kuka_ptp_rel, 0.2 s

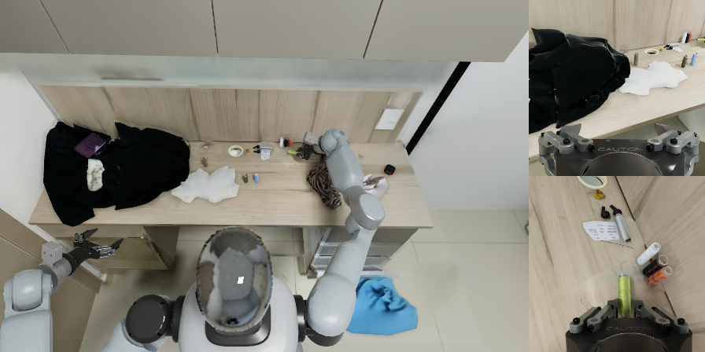R joints 17 61 -43 36 15 -10 -56, 780 -226 46, 45 37 -81, 88 -32 34, 19. L joints 137 -50 -113 -122 -59 30 45, 298 460 200, 77 -28 -58, -35 -94 -1, 101. Camera -137 -37 1195, 56 -2 -83, -1 -100 2

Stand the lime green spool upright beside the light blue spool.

R: PTP_REL {A1 0.05, A2 -0.01, A3 0.00, A4 0.06, A5 0.00, A6 -0.01, A7 -0.01}
R: GRIP(12.2)
